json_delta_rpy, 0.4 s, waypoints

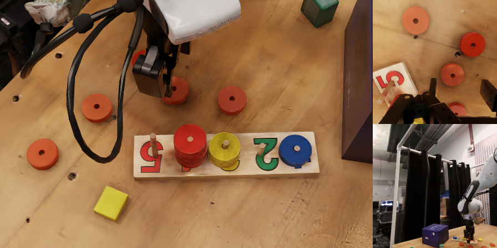R 527 -45 51, 0 0 -100, -37 93 0, 56. Camera 768 -289 581, -30 34 -89, 75 67 0

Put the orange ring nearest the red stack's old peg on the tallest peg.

{"arm": {"position": {"x": 2.7, "y": -2.0, "z": -36.5}, "rotation": {"roll": -0.3, "pitch": 0.1, "yaw": 0.0}, "grip": 0.67}}
